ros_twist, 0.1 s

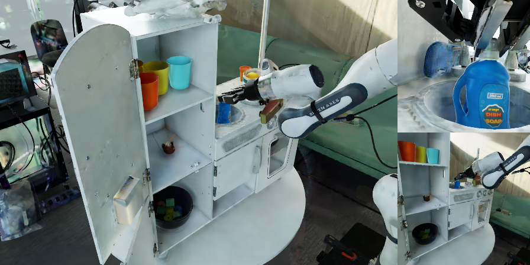R 674 14 65, 87 23 -43, 26 -96 1, 26. Camera -59 755 589, 64 -54 -54, -65 -76 0

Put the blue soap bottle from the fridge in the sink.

twist: {linear: {x: -0.002, y: -0.001, z: -0.003}, angular: {x: 0.03, y: -0.03, z: 0.00}}
gripper: {position: 0.000}
